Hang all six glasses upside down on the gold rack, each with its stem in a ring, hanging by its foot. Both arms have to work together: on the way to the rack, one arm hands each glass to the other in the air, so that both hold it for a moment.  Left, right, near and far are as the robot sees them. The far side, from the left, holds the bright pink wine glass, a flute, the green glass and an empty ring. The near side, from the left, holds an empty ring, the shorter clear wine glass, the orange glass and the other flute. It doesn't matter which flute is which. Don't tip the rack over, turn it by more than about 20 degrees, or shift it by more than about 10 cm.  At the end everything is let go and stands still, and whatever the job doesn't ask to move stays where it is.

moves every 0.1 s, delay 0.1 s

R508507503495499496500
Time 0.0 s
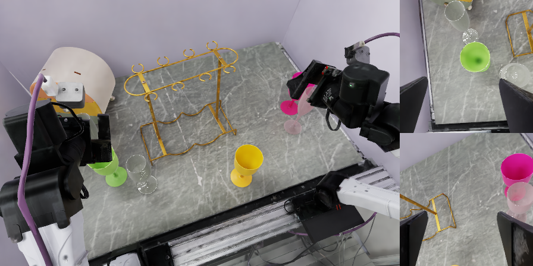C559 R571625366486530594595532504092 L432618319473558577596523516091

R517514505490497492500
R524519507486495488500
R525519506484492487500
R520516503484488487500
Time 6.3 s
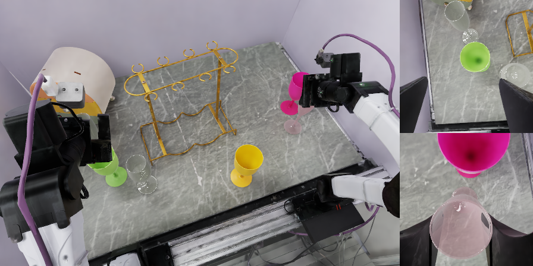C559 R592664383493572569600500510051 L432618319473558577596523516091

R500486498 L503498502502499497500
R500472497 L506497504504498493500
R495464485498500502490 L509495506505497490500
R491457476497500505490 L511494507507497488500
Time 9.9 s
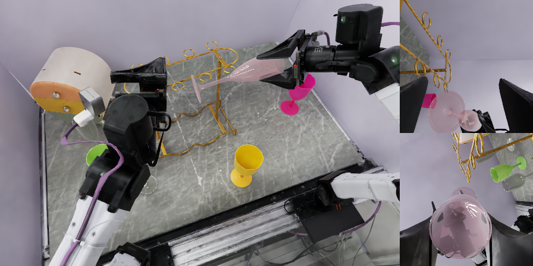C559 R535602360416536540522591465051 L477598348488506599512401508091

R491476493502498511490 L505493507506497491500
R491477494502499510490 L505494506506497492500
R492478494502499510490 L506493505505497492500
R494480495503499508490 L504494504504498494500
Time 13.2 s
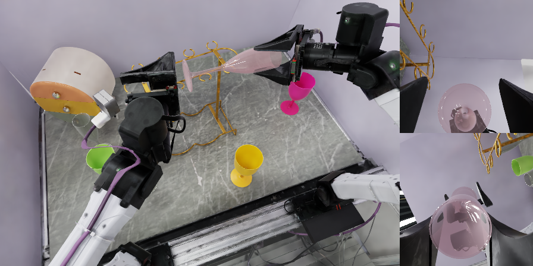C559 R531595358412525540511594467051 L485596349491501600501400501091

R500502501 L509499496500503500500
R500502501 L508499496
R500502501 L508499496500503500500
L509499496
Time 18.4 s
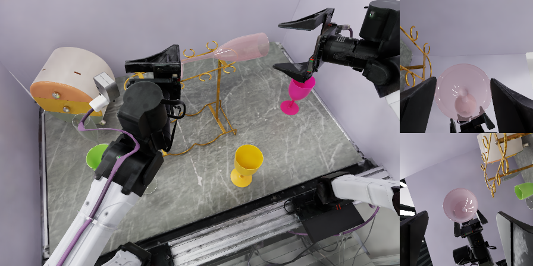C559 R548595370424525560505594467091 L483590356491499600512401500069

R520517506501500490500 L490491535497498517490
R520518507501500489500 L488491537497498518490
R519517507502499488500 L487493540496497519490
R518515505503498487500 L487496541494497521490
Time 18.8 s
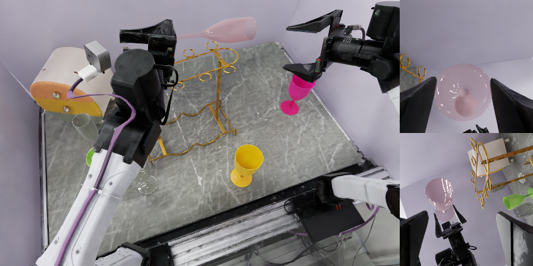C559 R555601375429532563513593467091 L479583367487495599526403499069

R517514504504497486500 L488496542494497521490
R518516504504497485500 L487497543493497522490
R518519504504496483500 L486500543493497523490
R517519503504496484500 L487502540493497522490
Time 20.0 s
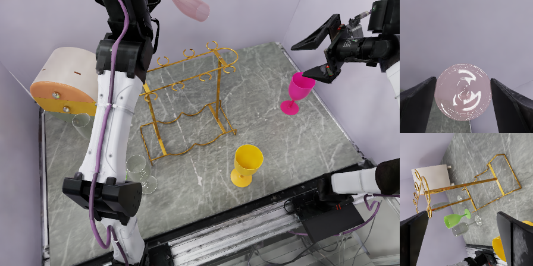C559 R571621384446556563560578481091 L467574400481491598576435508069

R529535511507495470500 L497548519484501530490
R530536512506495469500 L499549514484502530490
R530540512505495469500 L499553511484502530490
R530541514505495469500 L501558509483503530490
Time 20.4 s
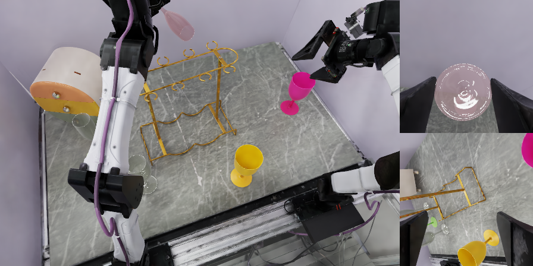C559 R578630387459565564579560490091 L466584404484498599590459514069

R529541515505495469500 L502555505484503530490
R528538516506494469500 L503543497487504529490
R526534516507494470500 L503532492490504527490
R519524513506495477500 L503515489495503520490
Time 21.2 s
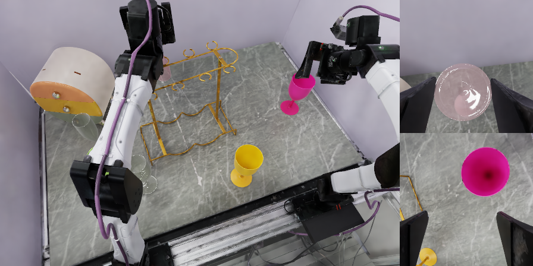C559 R589647393483573567598521502091 L466606404486514598599501514069

R510514507502498488500 L506505487498502506490
R508511506502498489500 L506505487498502504490
R507510506502498490500 L506504486498502503490
R507512505502498490500 L506501486
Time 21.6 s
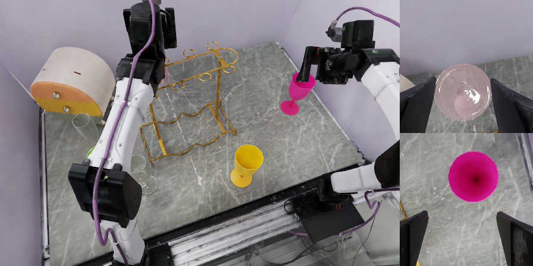C559 R592650394489572568599512504091 L467608403488516598599505512069

R506512505501499491500 L506500486
R506512504501499491500 L506501486499501501490
R505509504501499492500 L505502487
R504508503501499494500 L504501490
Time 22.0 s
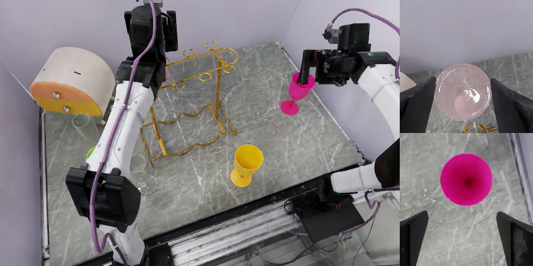C559 R594653395493572569600505506091 L469608400489515598599505511069

R503506502500500495500 L503502491
R501505501500500497500 L503502492
R501504500 L503503493
R500504500 L503503493
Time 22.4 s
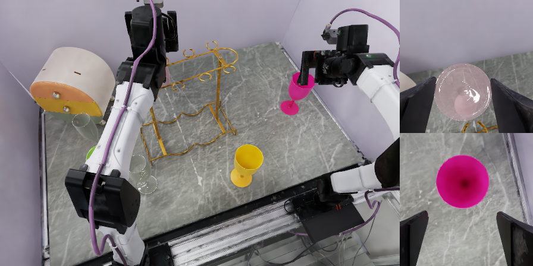C559 R594653396494572570600503506091 L469608400489516598599505510069

R500505499 L502501494
R500504499 L501499496
R500503499 L499499498
L499501499
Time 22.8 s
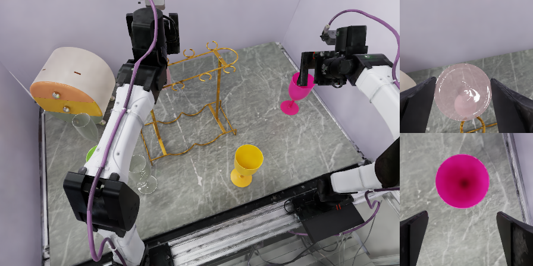C559 R594654396495572569600501506091 L470607398490516598599506509069

L499503500
L499503500
L499502500
hold
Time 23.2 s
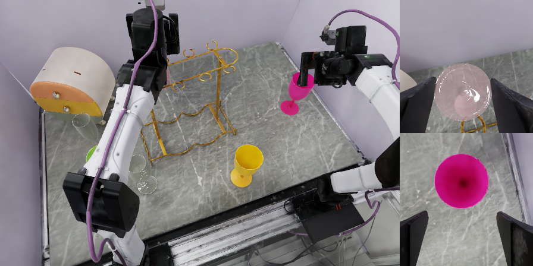C559 R594654396495572569600501506091 L470608398490516598599506510069

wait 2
R498510505 L503502494499501501490
R496519510499500500500 L507502488498502501490
R496530517 L509502484498503501490
R497533523 L510498483499503500490
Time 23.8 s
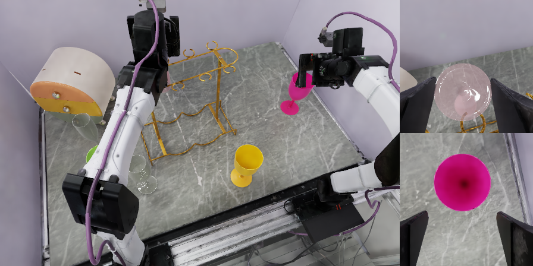C559 R593660397495574567600501507091 L471609396490517598599507508069

R499533528 L507498485
R499528531504501500500 L504500489
R500517526505501501500 L502504494
R500505518505501501500 L502506496498501500490
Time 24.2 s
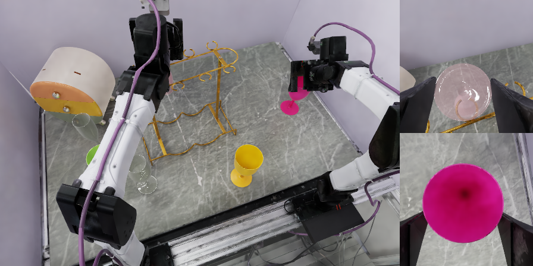C559 R593672404495576565600500507091 L473607392492516598600507507069

R500495511505501501500 L502506495
R501492507505501501500 L503504493
R501494504503501501500 L504502491499502500490
R501495502 L504502490
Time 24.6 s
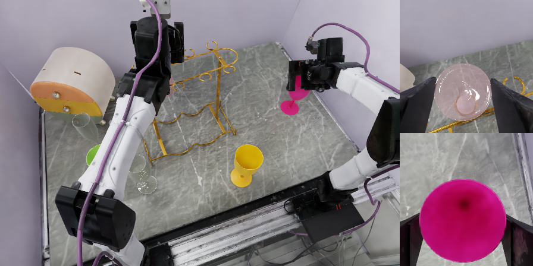C559 R593672406495573568600500507091 L474608390493517598600507506069

R501496501 L504504490498502500490
R501496501 L503511495497502500490
R501496501 L503515500496501501490
R501496500 L502519503495501501490
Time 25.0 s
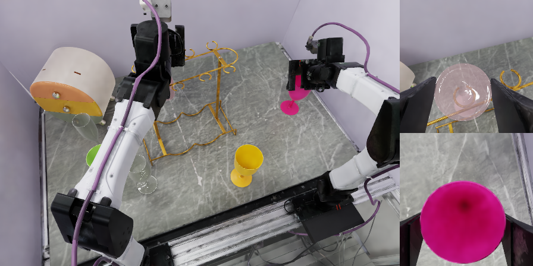C559 R593672406495573568600500507091 L474609388494518598600507505069

R501496500 L502519504495501501490
R501497500 L502519505495501501490
R501497500 L502521505495501501490
R500497500 L502523505494501501490
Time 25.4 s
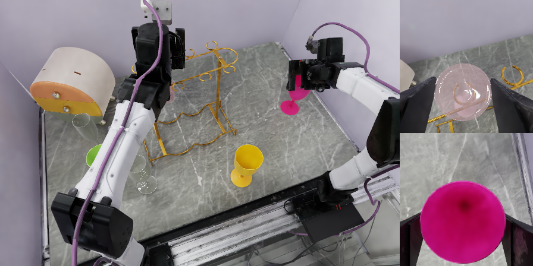C559 R593672406495573568600501507091 L474611388494520598600508505069

R500497500 L502523506494501501490
R500497500 L501521506495501501490
R500497500 L501519506495501501490
L501519506495501501490
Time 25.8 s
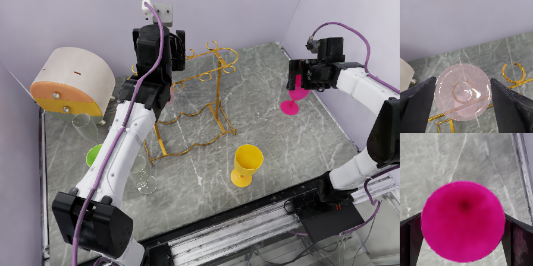C559 R593671406495573568600501506091 L474613388494521597600508505069

L501516506496501501490
L501516506496501501490
L501516506496501501490
L501516506496501501490
L501515505496500500490
L501511504497500500490
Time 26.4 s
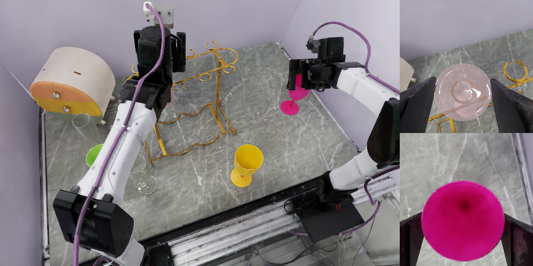C559 R593671406495573569600501506091 L474615389494523597599509504069

L501506501
hold
L500498499
L500498499
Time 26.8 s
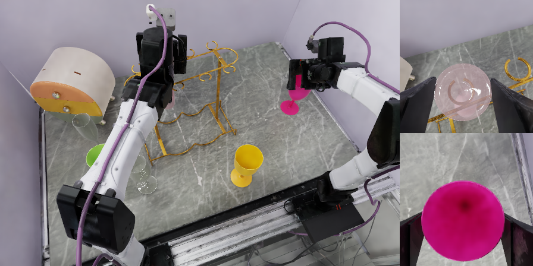C559 R593671406495573569600501506091 L475618389494525597599510504069

L500498499
L500498499
L500498499
L500498499
L500498499
L500498499
L500497499
R500500500500500500460 L500498499500500500514
R500500500500500500460 L500498499500500500509
R500500500500500500460 L499498499501500500508
R500500500500500500460 L499498500
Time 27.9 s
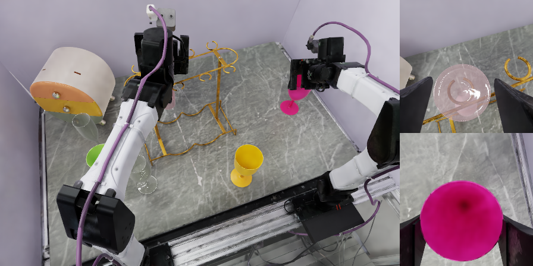C559 R593671406495573569600501506082 L475618389494525597599510504078

R500500500500500500460 L500498500
L500498499
R500486500 L499491496502500499500
R500472500 L498484493503500499500
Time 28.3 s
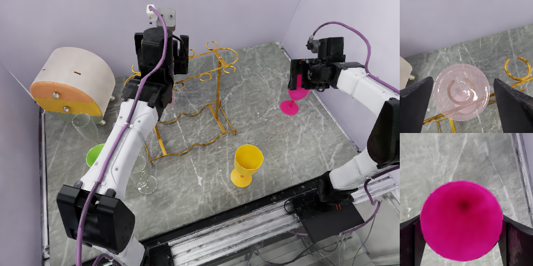C559 R593671406495573568600501506082 L475618389494525597599510504078

R497460495500499503490 L496472487506500498507
R493453491500499506490 L496462482509500498507
R489456479498499510490 L497460479509500493513
R485460472496499514490 L499463478509500490508
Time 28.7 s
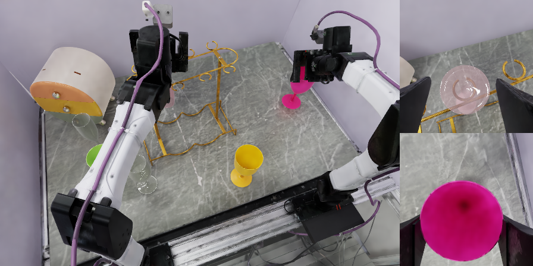C559 R592659406493571570600503506082 L474609385494519598600507505085

R481464466495498517490 L501474481506499484506
R479467464494498520490 L505483484504499481500
R483477471495498517490 L505493490502500484500
R481477471495498518490 L507498490501500482500
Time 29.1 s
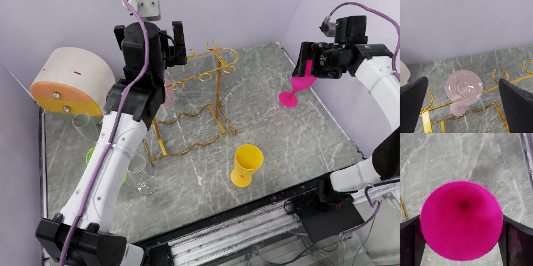C559 R587648398482570569598518507082 L473599379495511599599492506091

R479476470494498519490 L507500489500500480500
R480478473495498517490 L507500490500500482500
R479473471496497519490 L508497488501500481500
R477472468496497521490 L510498487501501479500
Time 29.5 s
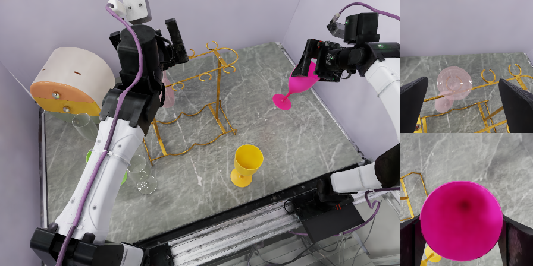C559 R583642391471569566594532507082 L474598376496510599597475507091

R479475472496497519490 L510500489500501481500
R477473470496497521490 L512499489501501480500
R475471468496497522490 L514499489501501478500
R477475472495497520490 L514501490500501481500
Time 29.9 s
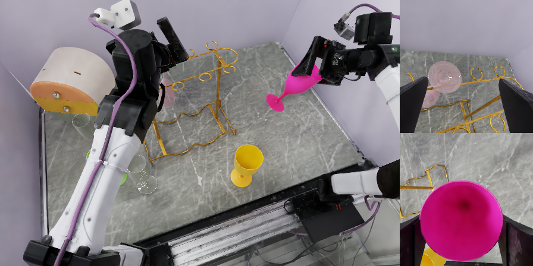C559 R578635383459565565587548507082 L476597373497509600590458507091

R476473469495497522490 L513499490501501479500
R474472469495497523490 L513498490501501478500
R476476472495497521490 L511500491501501481500
R474474470495496522490 L513499491501501479500
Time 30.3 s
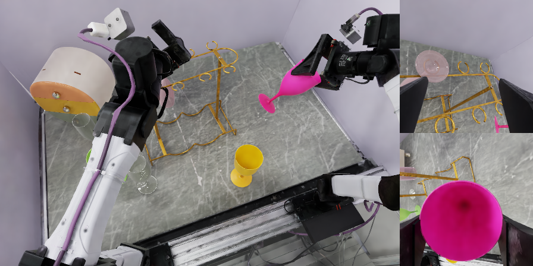C559 R572626375448557564577563507082 L478597369499509600580441506091

R472475469494496523490 L514498490502501478500
R475481473493496521490 L513498492501501480500
R473480472493496522490 L512498491501500479500
R469479472493495524490 L512497491502500478500
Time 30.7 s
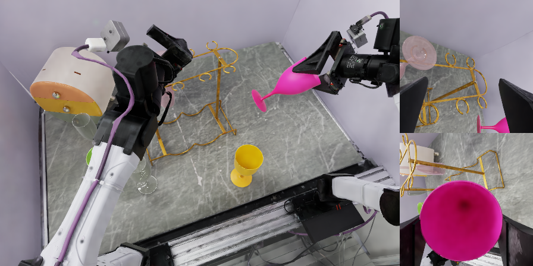C559 R567618367439547564565576505082 L481596366501508600568427505091

R472483478494495521490 L510500493501500481500
R470478479495495523490 L511500492501500479500
R469474482495496524490 L510498492502499477500
R473479487496496520490 L509500494501499481500
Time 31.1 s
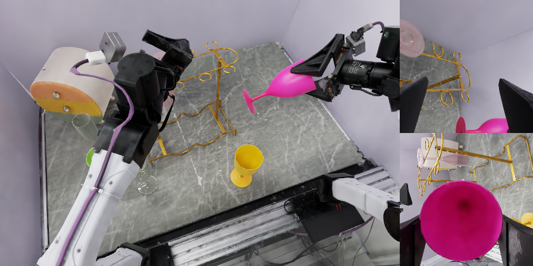C559 R560612360430537561549587503082 L485596363504506600552415503091

R470475488496496522490 L509500493501498479500
R469473491497498523490 L508498493501498477500
R474480495497498519490 L506501495501498481500
R475478499497501519490 L506501495501498481500
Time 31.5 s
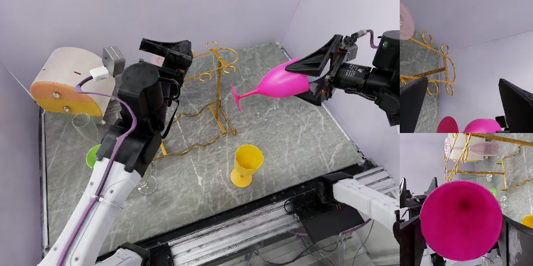C559 R550606353420524556530595502082 L488596360505505600535406503091

R479477506498503517490 L505499496501498482500
R478480507498504517490 L506500496501498482500
R482485507499503513490 L505500497501498486500
R486486509499504512490 L503500498501498488500
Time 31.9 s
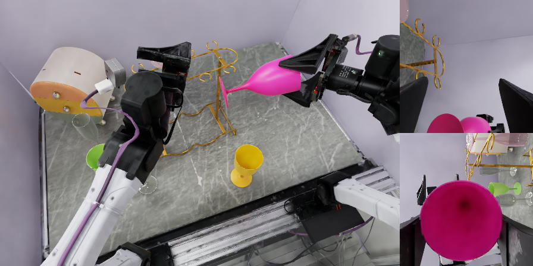C559 R544601352418514555517599500082 L489596358505503600519402502091

R489487509500504510490 L503501499500498490500
R488488508500504509490 L503502499500498491500
R489491507500503508490 L503502499500498492500
R490492507500503508490 L503503499500498493500
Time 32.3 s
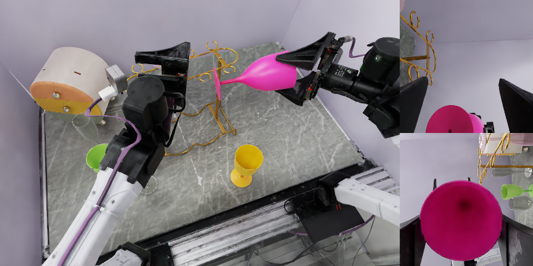C559 R541597352418508556509600499082 L490595357505502600510400501091

R490493508500503507490 L502503500500498493500
R490494507500502507490 L502503500500499493500
R490493506501502506490 L502503500500499494500
R493496507501502504490 L502503500499499496500
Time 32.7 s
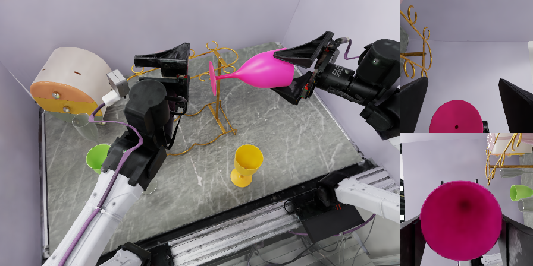C559 R539595352418503557503600498082 L491595356505501600503400501091

R495499507501502503490 L502503501
R496501507 L501503501
R496502507 L501504502
R496502506 L501504502
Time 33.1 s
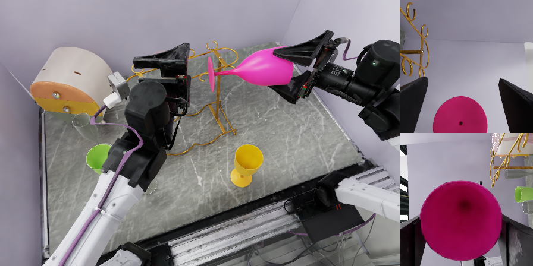C559 R539595352419502558501600498082 L491595356505501600501400501091

R496501505 L501504502
R496502505 L501504502
R497502504 L501504502
R498502503 L501503502
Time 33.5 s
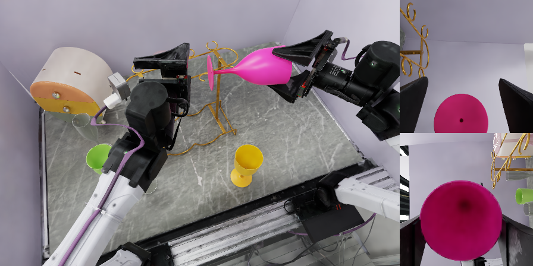C559 R538595353419501559500600499082 L491595356504501600500400501091

L501504502
L501503502
L501503502
L501503502
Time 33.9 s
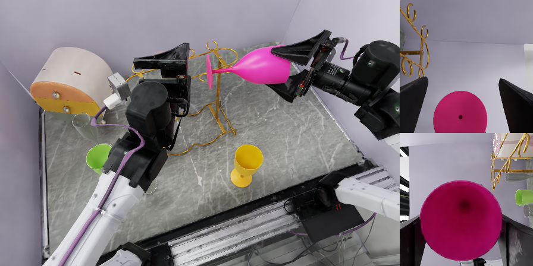C559 R538595354419500559500600499082 L491595356504501600501400501091

L501503502
hold
hold
hold
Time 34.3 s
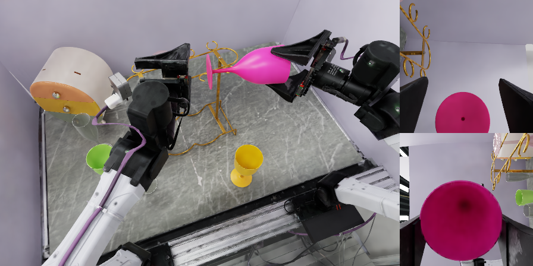C559 R538595354419500559500600499082 L491596356504502600501400502091

hold
L504501497500501500500
L509501495500503500500
L516501492500505500500
L520501490500506500500
L519501490500506500500
L516501491500505500500
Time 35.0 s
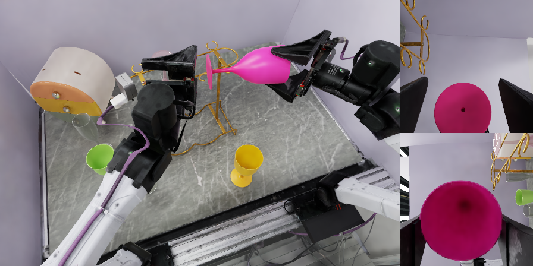C559 R538595354419500559500600499082 L497596354510502600501400502091

L512501493500504500500
L510501494500503500500
L509501494500503500500
L509501494500503500500
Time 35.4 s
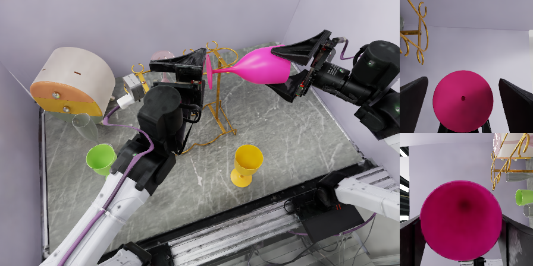C559 R538595354419500559500600499082 L500596353513502599501400501091

L508501494
L507501495500503500500
L504501496
L502501497
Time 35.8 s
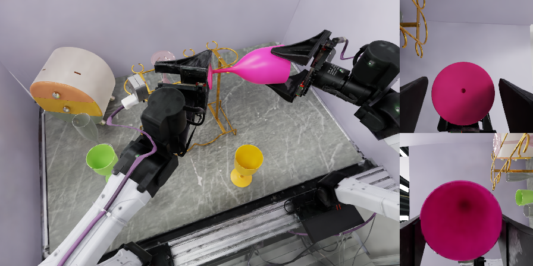C559 R538595354419500559500600499082 L503596351516502599501400501091

L501501498
L501501498
L501501498
L501501498
L501500498
L500499498
L500498498
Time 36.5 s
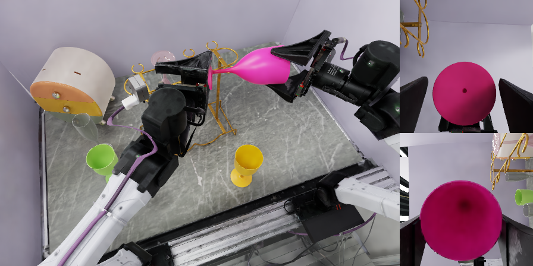C559 R538595354419501559500600499082 L503597351516502599501400502091

L499498498
L499498498
L499498498
L500498498
L500498499
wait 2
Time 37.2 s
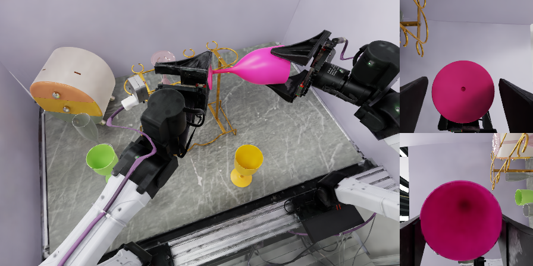C559 R538595354419501559500600499082 L503596351516502599501400502091

hold
L500500500500500500460
L500500500500500500460
L500500500500500500460
L500500500500500500460
